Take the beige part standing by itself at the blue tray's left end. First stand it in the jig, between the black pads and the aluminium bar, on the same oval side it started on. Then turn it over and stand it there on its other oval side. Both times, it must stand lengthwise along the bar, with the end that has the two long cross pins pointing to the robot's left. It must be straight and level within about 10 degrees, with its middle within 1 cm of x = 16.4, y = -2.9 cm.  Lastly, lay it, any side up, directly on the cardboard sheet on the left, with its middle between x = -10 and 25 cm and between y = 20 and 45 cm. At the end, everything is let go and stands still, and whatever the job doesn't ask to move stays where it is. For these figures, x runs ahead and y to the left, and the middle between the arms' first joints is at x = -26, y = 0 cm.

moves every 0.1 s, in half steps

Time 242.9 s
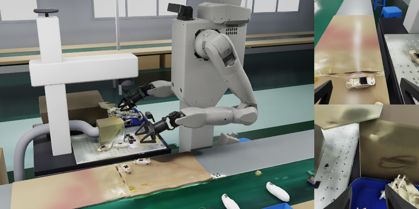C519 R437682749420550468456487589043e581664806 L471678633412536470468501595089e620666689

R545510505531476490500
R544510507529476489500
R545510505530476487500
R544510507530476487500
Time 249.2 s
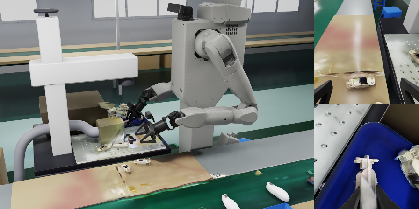C519 R447706755437573472433467566020e575658826 L471678633412536470468501595089e620666689

R505436487500486500500
R508420473499472502500
R509426469502464505500
R509448463504462506500
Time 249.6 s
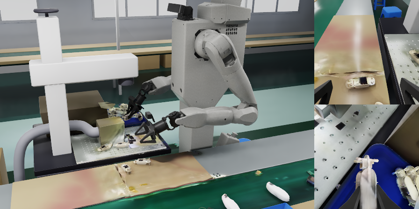C519 R450693749443572460422467553020e568655835 L471678633412536470468501595089e620666689

R509462457504462506500e443484547
R511474451502462505500e445488535
R509482452500464506500
R511486451500462506500
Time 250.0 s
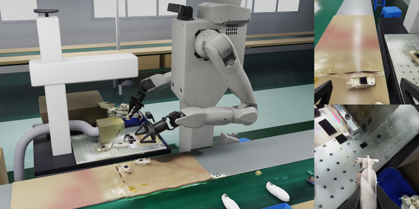C519 R453689738454571446411465530020e557653842 L471678633412536470468501595089e620666689

R509488452502462507500
R508490448502462507500
R506490447502464507500
R505488444502464507500
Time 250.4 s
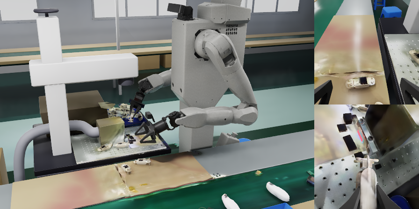C519 R457688727468570436407463506020e543652845 L471678633412536470468501595089e620666689

R504488442502464507500
R501490437501464509500
R500490434501464509500
R501490432500464506500
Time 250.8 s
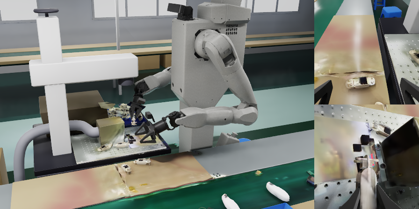C519 R461687714485570430410461481020e530654842 L471678633412536470468501595089e620666689

R497490431500464506500
R485508441500472506500
R476520453498482506500
R477526464499488504500
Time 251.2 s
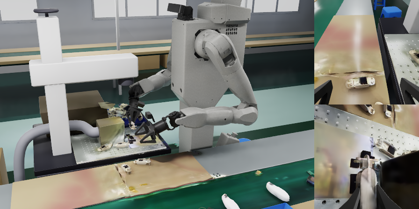C519 R459690703495569428416458465020e519657835 L471678633412536470468501595089e620666689

R488518479499492502500
R493516489
R491516495
R491520497
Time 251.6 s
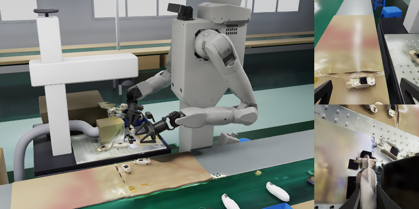C519 R457694702497570428417458463020e517659832 L471678633412536470468501595089e620666689

R493518495
R496514494
R495512496
R494512498
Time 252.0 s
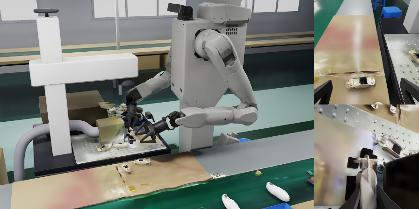C519 R456697701497569428417458463020e517659831 L471678633412536470468501595089e620666689

R495512496
R497506497
hold
hold
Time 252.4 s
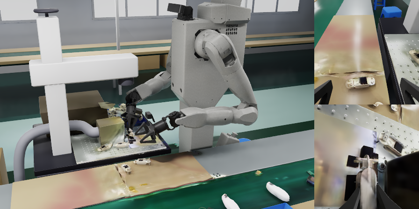C519 R456699701497570428417458463020e517660831 L471678633412536470468501595089e620666689

hold
R498504495
R494508492
R494510492
R496510494
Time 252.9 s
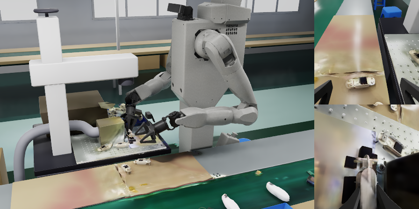C519 R455700700497569428418458463020e517660829 L471678633412536470468501595089e620666689

R496512494
R495512496
R497512497
R497512497
